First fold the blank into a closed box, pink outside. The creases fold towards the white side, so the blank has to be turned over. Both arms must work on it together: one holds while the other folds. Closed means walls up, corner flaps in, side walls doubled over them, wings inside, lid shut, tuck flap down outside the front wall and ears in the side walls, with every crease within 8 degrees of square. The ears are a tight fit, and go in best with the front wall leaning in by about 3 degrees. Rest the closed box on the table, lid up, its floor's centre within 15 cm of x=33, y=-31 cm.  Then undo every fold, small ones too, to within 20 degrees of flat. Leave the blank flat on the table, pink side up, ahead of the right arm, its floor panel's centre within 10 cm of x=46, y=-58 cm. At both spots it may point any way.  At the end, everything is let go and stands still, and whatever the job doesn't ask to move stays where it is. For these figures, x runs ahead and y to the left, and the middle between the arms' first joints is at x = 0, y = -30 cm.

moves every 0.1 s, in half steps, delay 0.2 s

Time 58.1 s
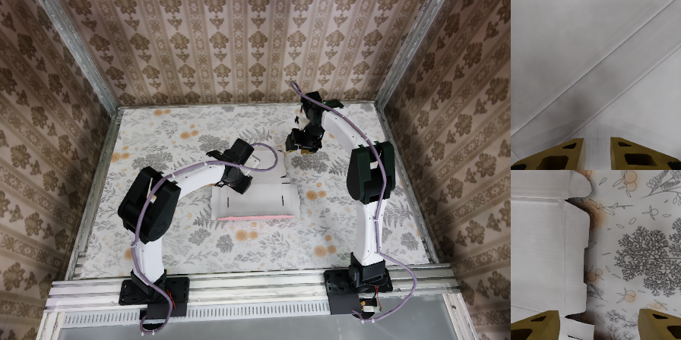C560 R534715393472596510596527508043 L489726369523593529580499441010

R431528545506504482500 L507494613536486479500
R460526523501504486500 L504502614534486481500
R490522507498504489500 L504498618538486479500
R511516496497506490500 L506486615538486479500
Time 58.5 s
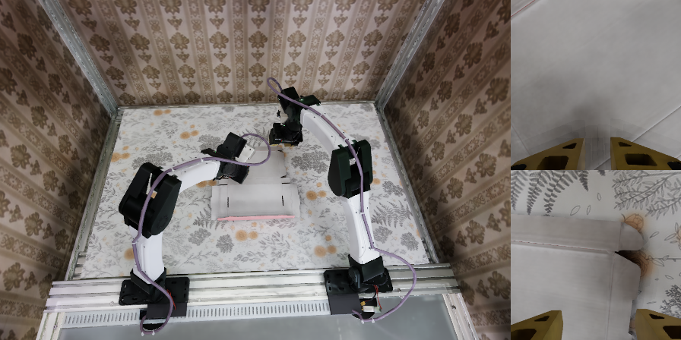C560 R520717402477596516597522510040 L488728382527587541584499446010

R512510501499504492500 L510474590533490483500
R509510504499504494500 L515464564528494486500
R508510503 L518460549523498490500
R505510504 L516462542522498491500
